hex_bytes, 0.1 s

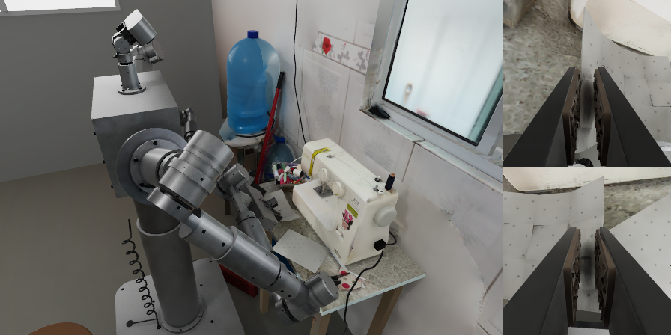R 89 745 784, 60 71 37, 39 15 -91, 8. L 38 745 923, 78 62 -7, 29 -46 -84, 8. Camera 821, 0 56 83, 100 0 0

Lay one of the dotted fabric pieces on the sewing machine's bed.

8298167D07FD807800FFF81D83A7E47F680780EFFF
